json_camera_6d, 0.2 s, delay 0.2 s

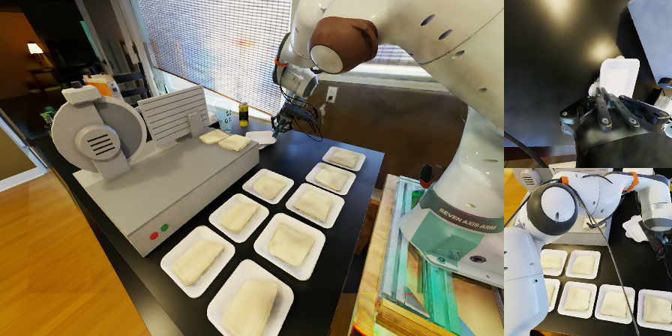R 116 -168 932, -42 75 51, -91 -34 -25, 7. Camera 473, -4 -80 -59
{"arm": {"position": [0.116, -0.168, 0.932], "rotation": [0.019, 0.566, -0.824, -0.906, -0.339, -0.254], "gripper": 0.007}}

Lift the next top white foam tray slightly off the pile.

{"arm": {"position": [0.113, -0.172, 0.942], "rotation": [-0.008, 0.595, -0.803, -0.901, -0.353, -0.253], "gripper": 0.007}}
